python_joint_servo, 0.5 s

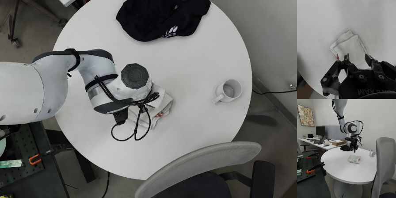R joints -11 33 5 -118 -6 152 0, 580 -60 125, -1 0 -100, 3 100 0, 50. Camera 547 -225 1065, 7 16 -99, 92 -39 0
arm.servo_j([-0.195, 0.579, 0.083, -2.066, -0.106, 2.647, -0.004])
arm.gripper.move(0.050)

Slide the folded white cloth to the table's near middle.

arm.servo_j([-0.221, 0.721, 0.080, -1.905, -0.119, 2.638, -0.068])
